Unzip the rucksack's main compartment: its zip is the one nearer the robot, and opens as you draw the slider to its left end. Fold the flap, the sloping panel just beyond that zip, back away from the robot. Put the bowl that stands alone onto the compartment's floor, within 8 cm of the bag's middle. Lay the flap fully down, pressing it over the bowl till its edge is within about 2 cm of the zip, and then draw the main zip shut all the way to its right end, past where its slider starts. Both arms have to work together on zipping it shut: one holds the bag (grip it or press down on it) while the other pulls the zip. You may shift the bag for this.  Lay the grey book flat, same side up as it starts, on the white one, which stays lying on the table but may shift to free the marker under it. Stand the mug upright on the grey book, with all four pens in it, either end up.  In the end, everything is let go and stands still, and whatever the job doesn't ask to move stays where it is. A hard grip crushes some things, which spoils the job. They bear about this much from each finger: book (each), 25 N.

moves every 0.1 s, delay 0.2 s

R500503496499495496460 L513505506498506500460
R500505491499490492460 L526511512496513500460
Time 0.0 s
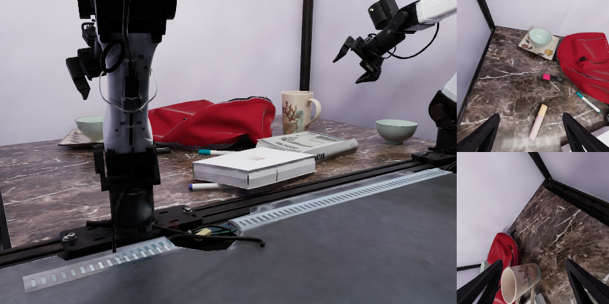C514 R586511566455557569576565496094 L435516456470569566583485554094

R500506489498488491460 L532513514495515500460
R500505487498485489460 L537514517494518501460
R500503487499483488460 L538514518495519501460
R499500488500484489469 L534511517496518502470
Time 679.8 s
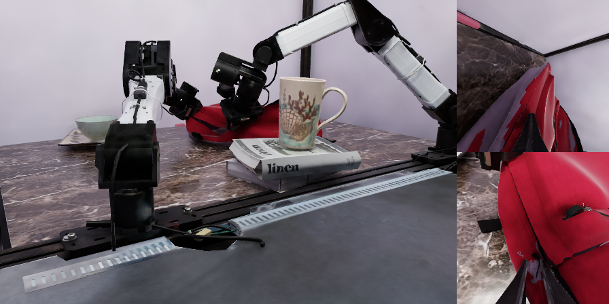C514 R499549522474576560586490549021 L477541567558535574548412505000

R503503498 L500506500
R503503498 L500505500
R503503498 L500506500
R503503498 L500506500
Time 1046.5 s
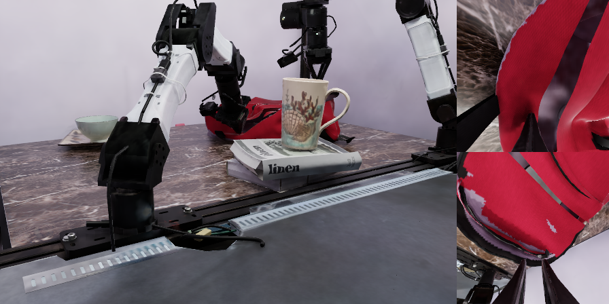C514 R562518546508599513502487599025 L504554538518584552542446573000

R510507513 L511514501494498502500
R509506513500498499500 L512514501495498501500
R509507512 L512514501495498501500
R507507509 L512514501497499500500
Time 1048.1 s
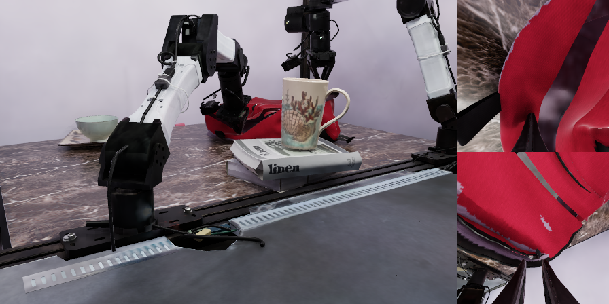C514 R566520550509599513499487599025 L504554538514588546542453578000

L510508504502499499500
L507502506504498498500
L508497509506498497500
L508493513508498497500
L513493517509499497500
L519494521510500496500
L522497522510500496500
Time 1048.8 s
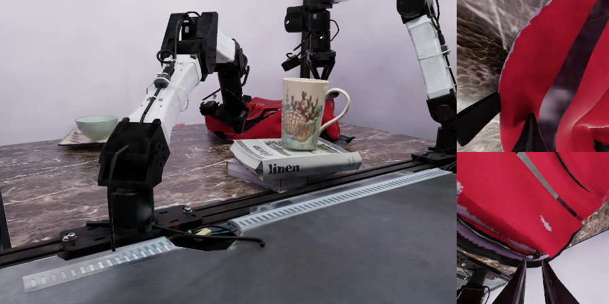C514 R566520550509599513499487599025 L504554538514587547542452577000

L525500525511501496500
L526504523511502495500
L528509520509502495500
L528512517508503494500
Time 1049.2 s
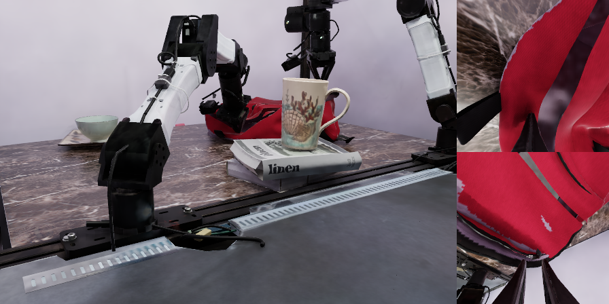C514 R566520550509599513499487599025 L504554540512586549541451577000

L529515516508503494500
L528517514507503494500
L529520512505504494500
L529523510504504494500
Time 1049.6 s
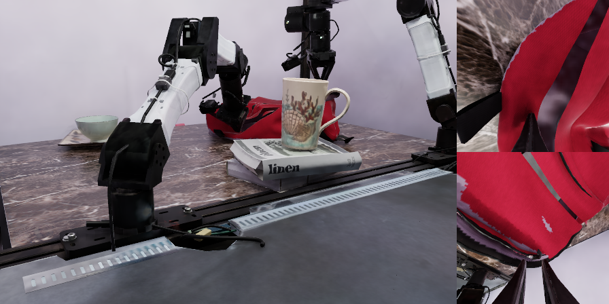C514 R566520550509599513499487599025 L503554542511584553541448575000

L529526509503504494500
L529525507502504494500
L528525505502504494500
L528525503501504494500
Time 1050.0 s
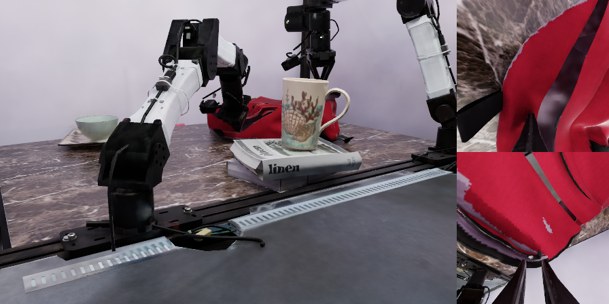C514 R565520551509599514499486599025 L504554544511583555540446574000

L528525502500505494500
L527525500499505494500
L528525500499505494500
L528525500499505494500
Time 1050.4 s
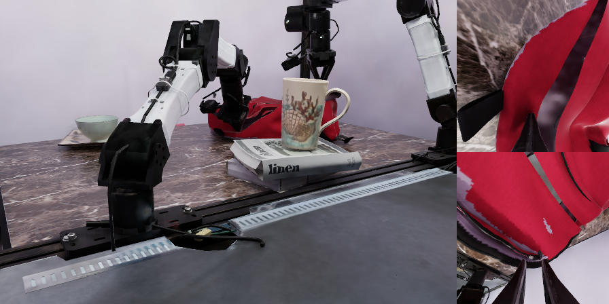C514 R565520551509599514499486599025 L504554545511582556540445573000

L528525500499505494500
L528526500499505494500
L528525499499505494500
L528525499499505494500
L528525500499505494500
L528525500499505494500
L500500500500500500500
hold
L504500500
L504501500
L506494501502501497500
L508488501503502494500
L505484500503501493500
L504480499503501493500
L507480502504501493500
L510479505505501493500
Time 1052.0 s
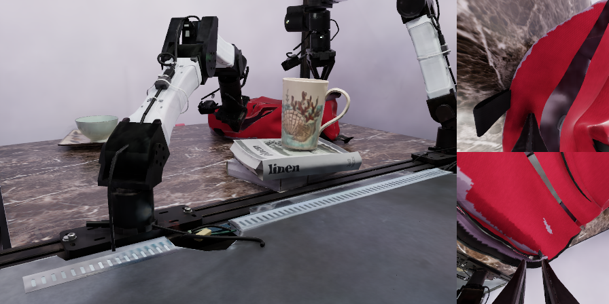C514 R565520551509599514499486599025 L502555543510583554539447575000

L523473517514503491500
L531468526521504489500
L531468525521504490500
L534476522517505490500
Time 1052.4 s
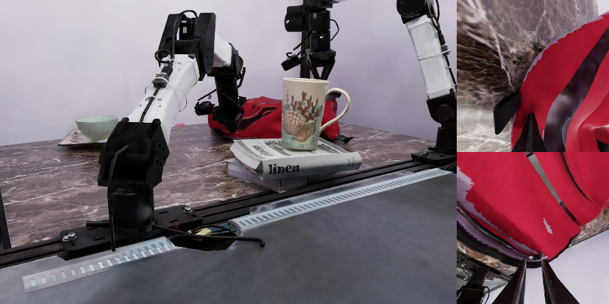C514 R565520551509599514499486599025 L500555542511583554539446575000

L536483518514505491500
L535483515512506492500
L535488515510506492500
L535493514508506492500
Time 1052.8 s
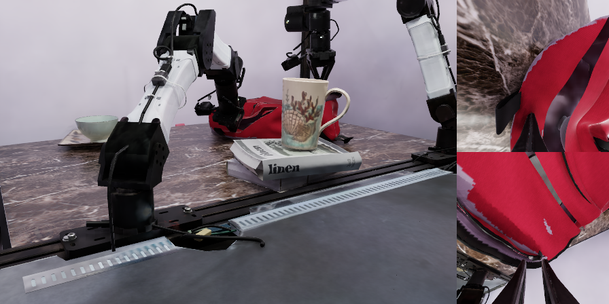C514 R565520551509599514499486599025 L500555544511580558538442572000

L536493514508506492500
L537495515508506493500
L539498515508506493500
L540499514507507493500
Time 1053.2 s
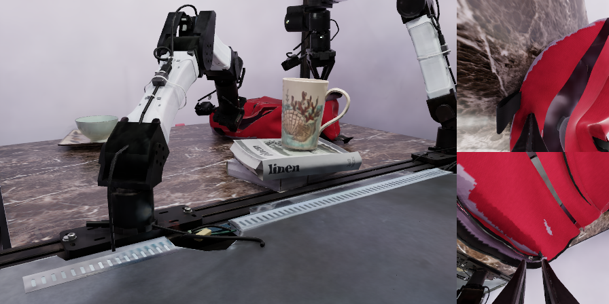C514 R565520551509599514499486599025 L501555545511580559538442572000

L541502513507507493500
L541504511506507493500
L542506510505507493500
L542506508505508493500
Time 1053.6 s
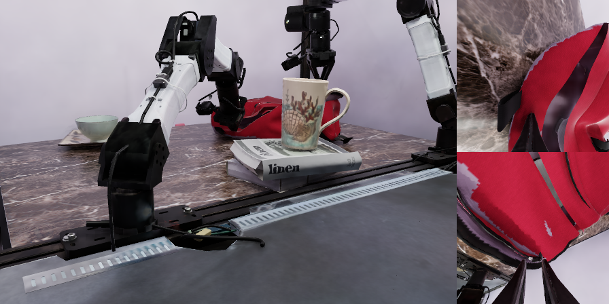C514 R565520551509599514499486599025 L501555547511578561537440571000

L541506506504508493500
L540506502503508493500
L540506502503508493500
L540506502503508493500
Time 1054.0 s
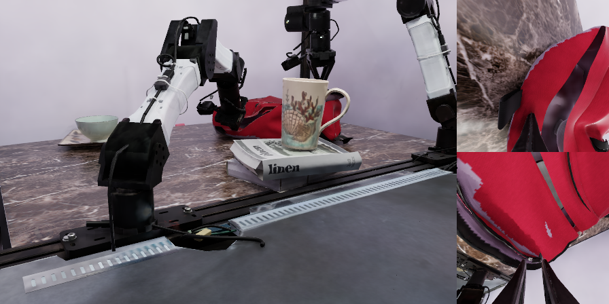C514 R565520551509599514499486599025 L502555549511578562537439570000

L540506502503508493500
L537506501503507493500
L535506500502507493500
L534506500502507493500
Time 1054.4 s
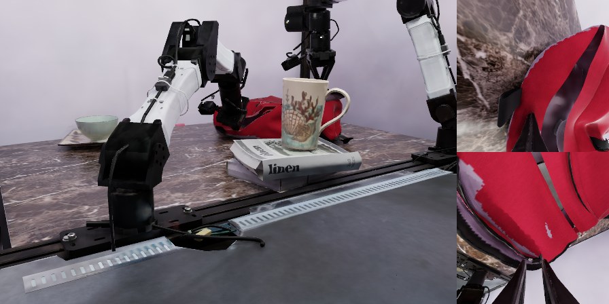C514 R565520551509599514499486599025 L503555550511577563538438569000

L531506499502507494500
L526505498501506494500
L522505498500505495500
L521505498500505495500
